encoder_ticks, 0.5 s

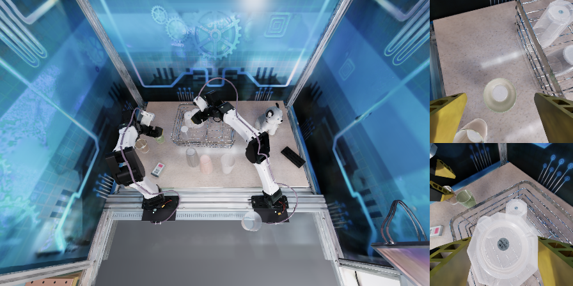R joints 37 131 131 -42 -19 -9, 457 104 215, 36 68 -64, 84 -54 -10, 71. L joints 20 94 71 -34 25 31, 408 378 146, 59 -23 -77, -34 -94 2, 92. Camera -170 -1 953, 51 0 -86, 0 -100 0
2469,3541,3534,1573,1836,1942,71,2275,3120,2856,1660,2329,2404,92

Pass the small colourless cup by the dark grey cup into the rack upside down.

2473,3543,3513,1565,1874,1871,31,2279,3141,2848,1648,2302,2434,93
